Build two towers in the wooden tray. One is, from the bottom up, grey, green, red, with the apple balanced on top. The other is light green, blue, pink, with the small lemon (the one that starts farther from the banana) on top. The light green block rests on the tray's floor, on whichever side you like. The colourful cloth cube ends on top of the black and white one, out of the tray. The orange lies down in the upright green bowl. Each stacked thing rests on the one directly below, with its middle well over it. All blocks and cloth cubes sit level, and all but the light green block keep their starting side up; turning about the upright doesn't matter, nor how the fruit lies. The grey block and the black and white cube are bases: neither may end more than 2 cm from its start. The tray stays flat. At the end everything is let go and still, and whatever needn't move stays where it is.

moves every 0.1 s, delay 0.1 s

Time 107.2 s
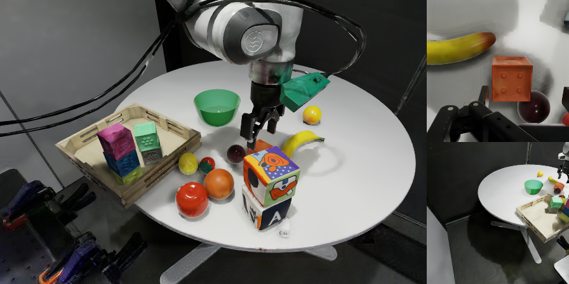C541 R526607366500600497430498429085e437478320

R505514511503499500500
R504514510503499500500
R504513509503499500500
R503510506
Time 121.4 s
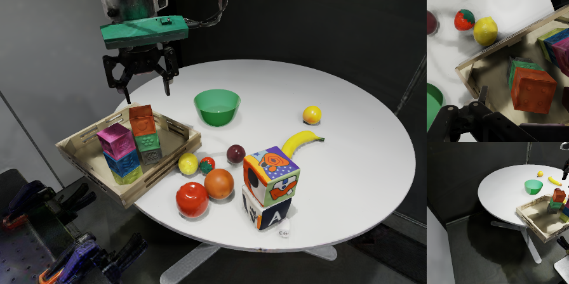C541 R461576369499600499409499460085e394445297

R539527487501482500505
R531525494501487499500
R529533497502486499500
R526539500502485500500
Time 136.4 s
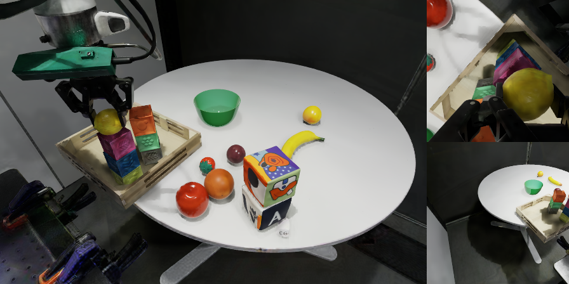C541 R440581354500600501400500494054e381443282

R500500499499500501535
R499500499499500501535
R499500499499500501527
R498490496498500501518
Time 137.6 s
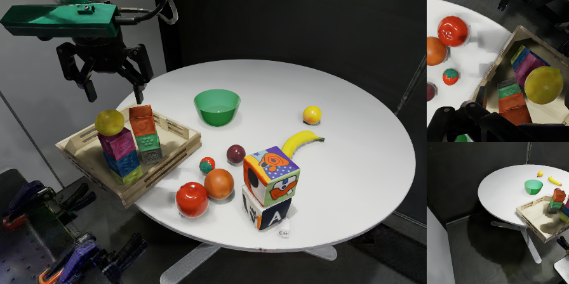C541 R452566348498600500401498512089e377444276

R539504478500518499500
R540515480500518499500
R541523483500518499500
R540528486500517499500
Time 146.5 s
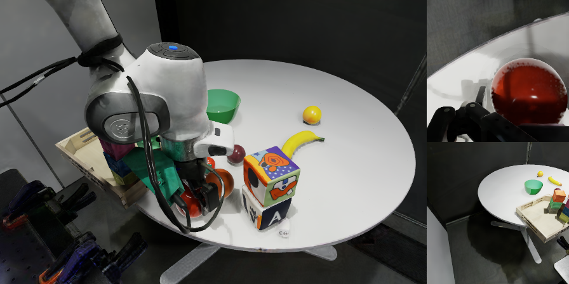C541 R483623333500600501433500575089e426463311

hold
hold
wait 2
R499501499500500500460
R499501499500500500460
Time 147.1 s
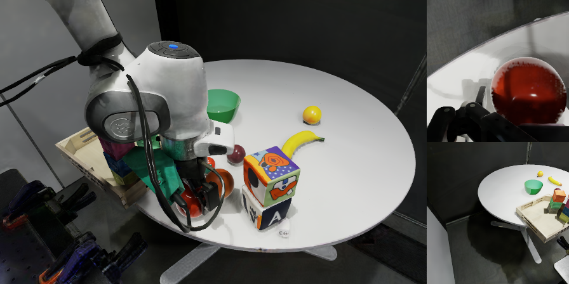C541 R483623333500600501433500575088e425462311

R499501499500500500460
R499501499500500500460
R494492494499500502460
R489482490498500503460
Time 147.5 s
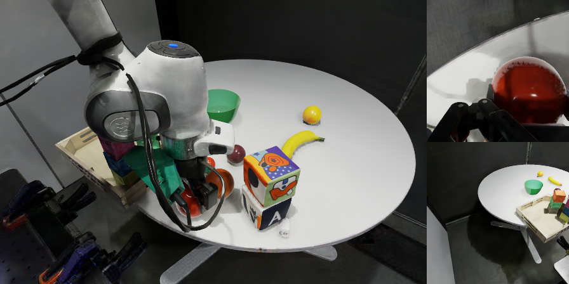C541 R483622333500600501433499575071e425462310

R489466492498500503460
R492451496
R492435504499499499490
R490426510500499498490
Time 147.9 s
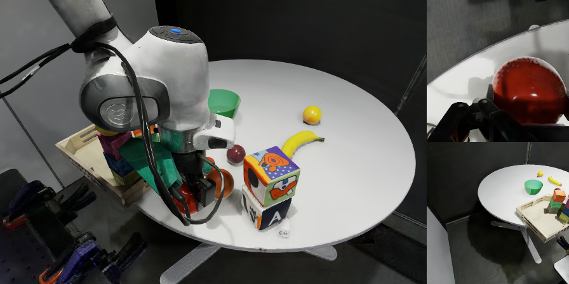C541 R482615331496600500433498574071e420458307

R484423517
R479423522500499497490
R473429528500499497490
R469435533500499497490
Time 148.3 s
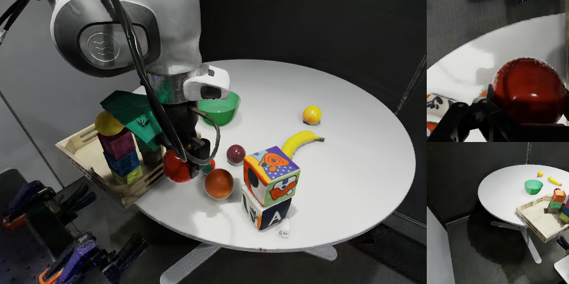C541 R478594338497600501432498573071e405449299

R468449534500499497490
R470461533499500497490
R472470532499500497490
R482481520498501497490
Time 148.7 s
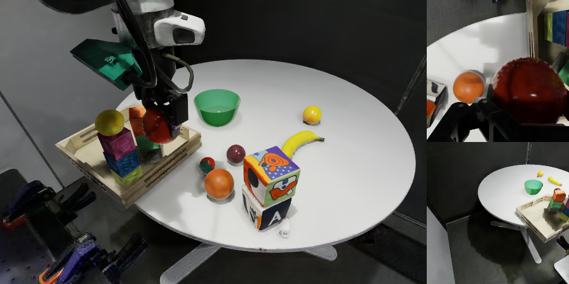C541 R469579349498600502430497571071e393445291

R482487522498500497490
R481489525498500498490
R476489531
R483491525498501498490
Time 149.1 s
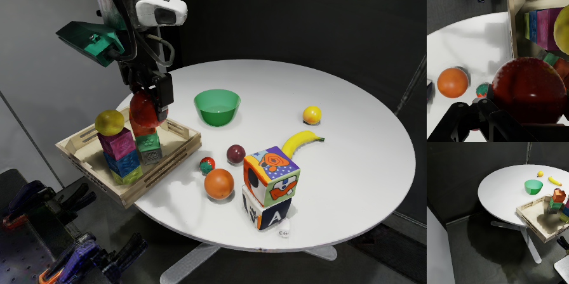C541 R462575356498600502429497571071e390444290

R483495527499501498490
R486499527
R486502528
R487503528
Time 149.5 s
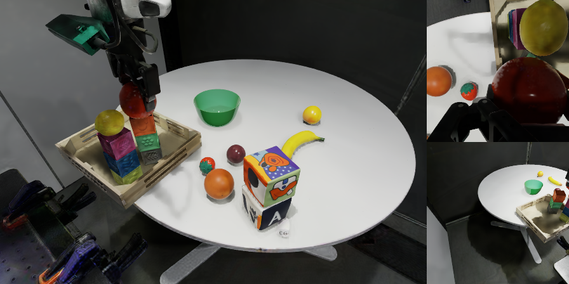C541 R455574363498600501429498570071e388444290

R492504523
R497508520
R501511517
R503513516500501498490
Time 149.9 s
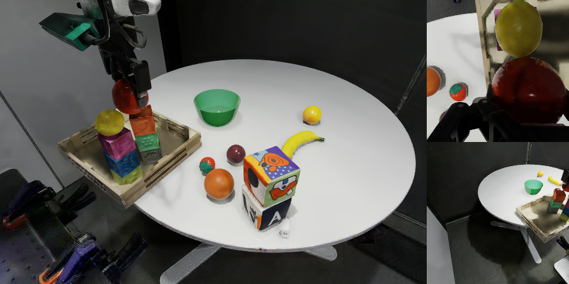C541 R451575367498600501428498570071e388444291

R504514516
R504513516
R503513516
R503512516500502498490
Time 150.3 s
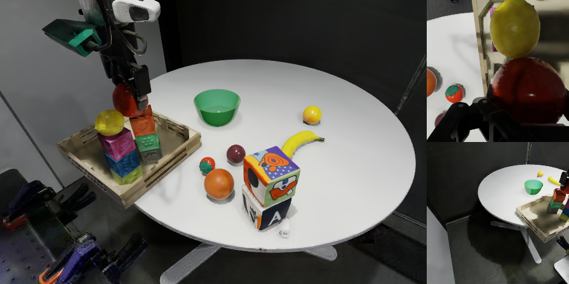C541 R450578369498600500428499569071e390444294

R503511516500502498490
R505508515500502498490
R506506514501502498490
R507504513501502497490
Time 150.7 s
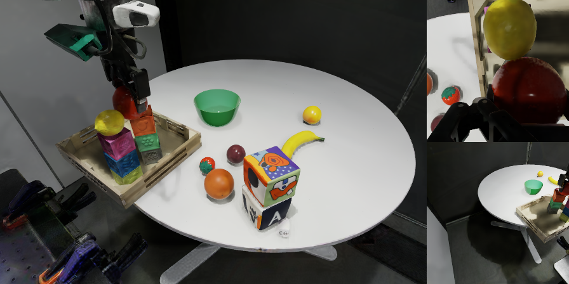C541 R449580370498600500428499569071e391445295

R507503512501502497490
R506503511501502498490
R506503511
R505503509
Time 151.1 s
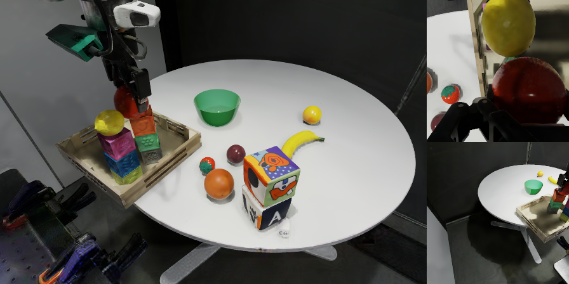C541 R450580371499600500429499570071e391445296

R504503507
R503502503
R502501500
R501499499
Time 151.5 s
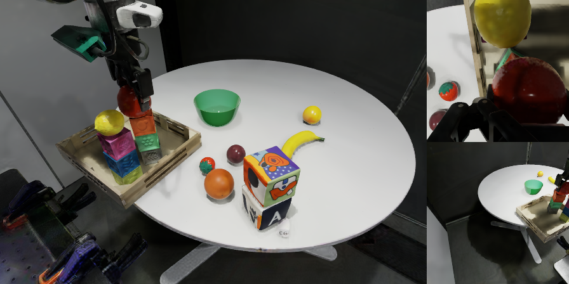C541 R450581373499600501429499571071e392445298

R501499498
R500499498
R500499498
R500499498
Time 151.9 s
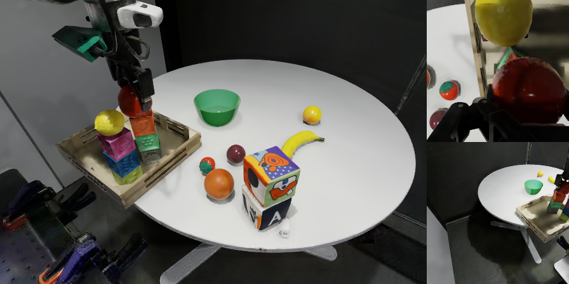C541 R451581373500600501429499571071e392445298

R500499498
R500499498
R500499498
R500499498
R500499498
R500499498
R500499498
R500499498
R500499498
R500499498
R501497500
R502494502
R502496503
R503499504
R503501504
R502501504
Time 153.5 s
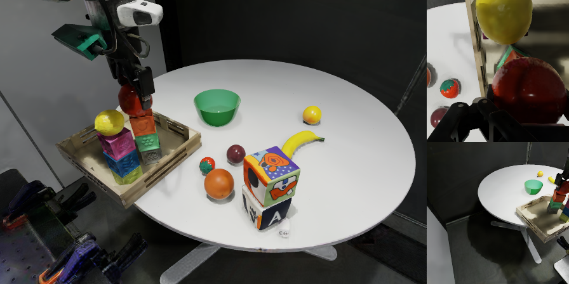C541 R451580373500600501429499571071e392445298

R502501504
R502501504
R502501504
R502501504
R502502503
R501502502
R500503501
R500503501
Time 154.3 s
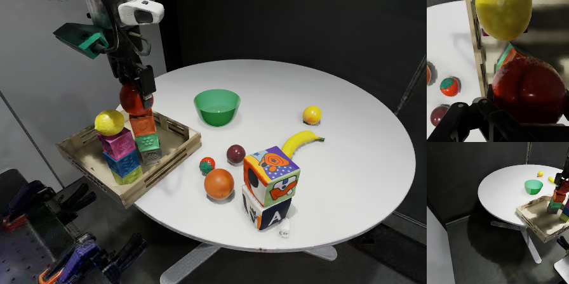C541 R452580374500600501429499571071e392445298

hold
hold
hold
hold
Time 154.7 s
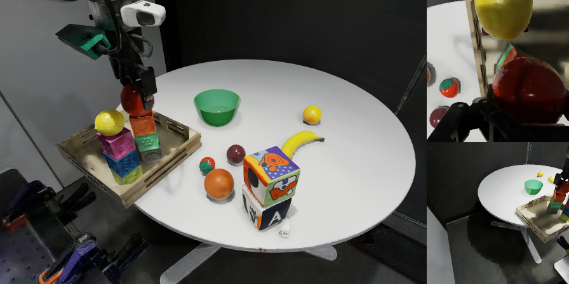C541 R452581374500600500429500571071e393446299

hold
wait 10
R499499500500500500518
R499499500500500500518
R499499500500500500518
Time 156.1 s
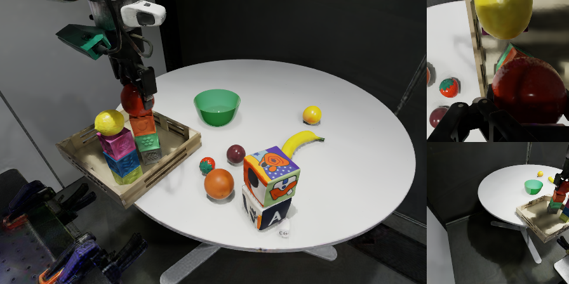C541 R452581374500600500429500571074e393446299

R499499499500500500512
R500490497499500501500
R501481494498500501500
R507464492498505501500
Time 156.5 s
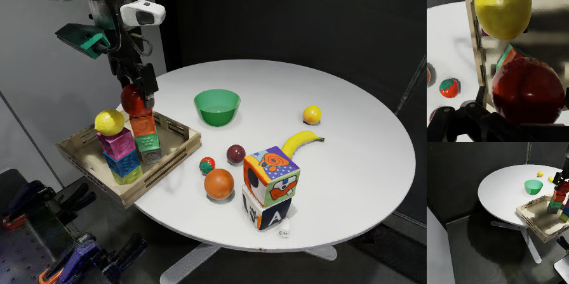C541 R451580374499600500429500571089e393445298

R513450490499509500500
R526448483500515499500
R536451476500519499500
R542470471500520499500
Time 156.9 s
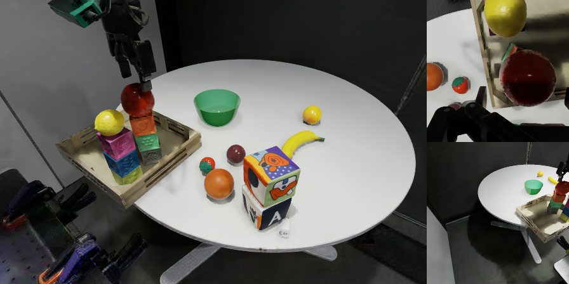C541 R455567372498600499435500576089e389444293

R545487469500520499500
R543501472500518499500
R541512474499518499500
R542519476499518499500
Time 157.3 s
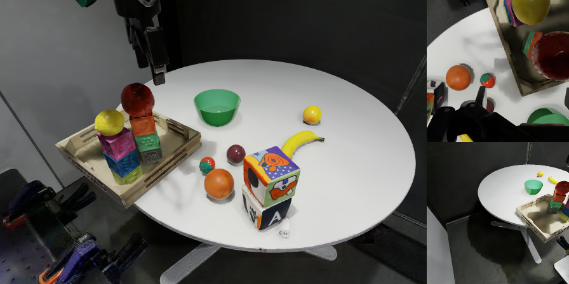C541 R466560363499600500451499587089e388444289

R542524479500518499500
R544531481500518499500
R544536482500518498500
R542538484500518498500
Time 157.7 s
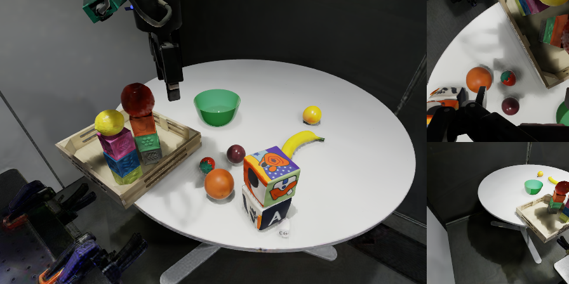C541 R476565355499600500467500594089e392444290

R540541485500518499500
R539543486500518499500
R537543487501518499500
R535547489501518499500
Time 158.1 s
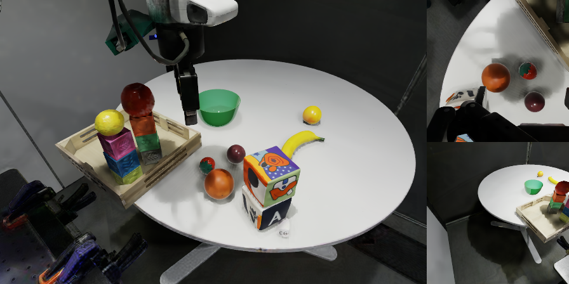C541 R485574349500600499483501598089e399446295

R532549490502519500500
R530550490501519500500
R527551492501518500500
R525550493501517499500
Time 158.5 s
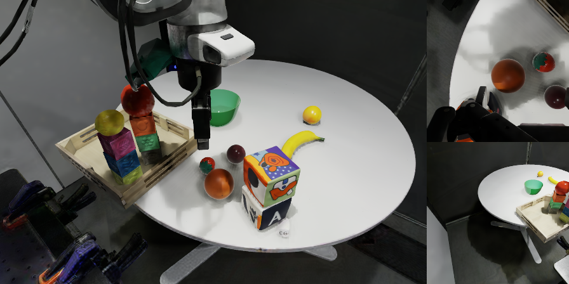C541 R491586345500600499499501600089e408450301

R522546495501515499500
R519541496501513499500
R516530497501510499500
R514526498501507499500
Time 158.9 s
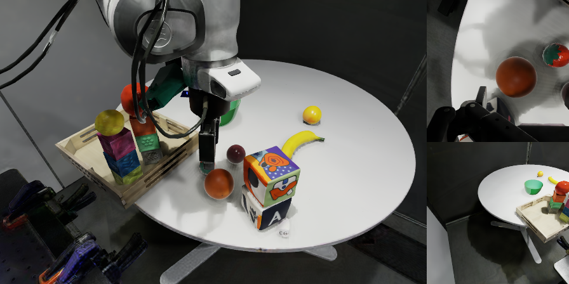C541 R495597343499600499512501599089e415454306

R512522499501505499500
R511521499501505498500
R510521499501504498500
R509521499501504499500
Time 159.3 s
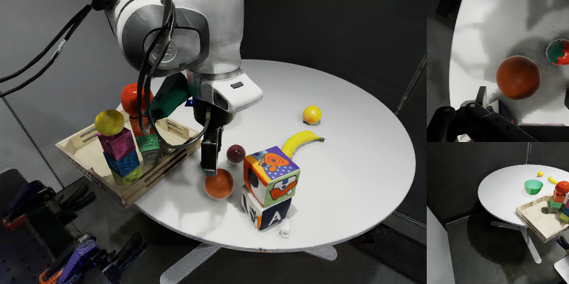C541 R496601343499600499515501599089e418457309

R508520499501504499500
R508520499501504499500
R509519499501503499500
R508516499501503499500
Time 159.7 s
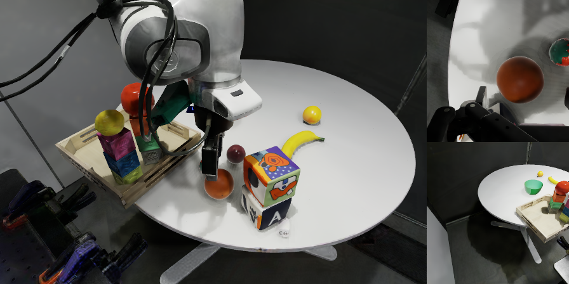C541 R496604342499600499516501599089e419458310

R508513500501503499500
R508511500502503499500
R507509500502503499500
R507509500502502499500
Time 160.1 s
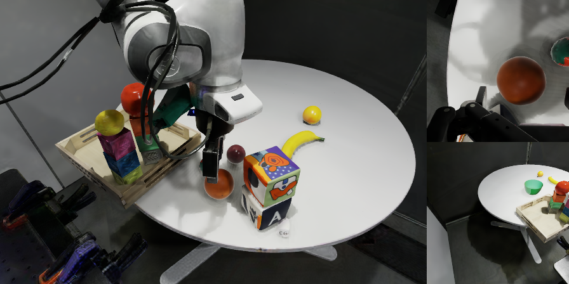C541 R497606342499600498517502599089e420459311

R507509500
R505509500
R504507500
R502504500
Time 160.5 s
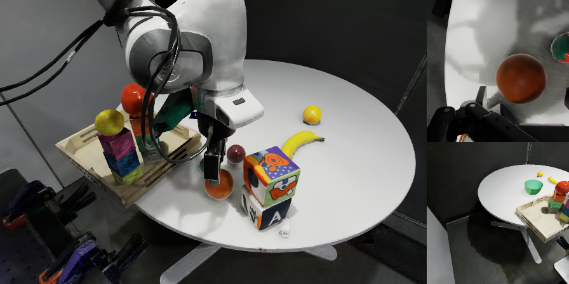C541 R498607342500600500519500598089e421460311

hold
hold
R500497500
R499498500
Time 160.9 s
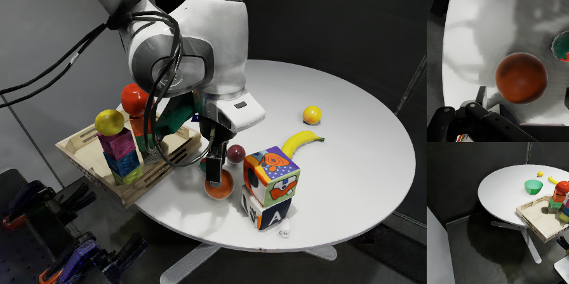C541 R499608342500600500519500598089e422461312

R499498500
R498498500
R498498500
R498498500
R498498499
R498498499
R498498499
R498498499
R498498499
R498498499
R498499499
R498499499
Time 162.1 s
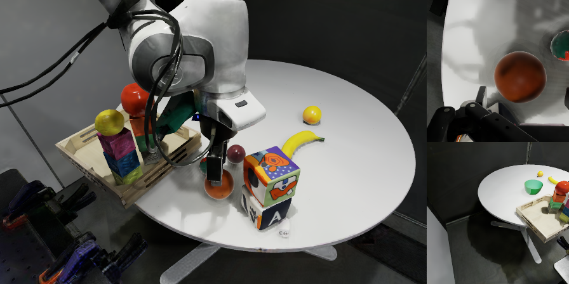C541 R499608342500600500518500598089e422461311

R497500499
R497500499
R498500499
hold
hold
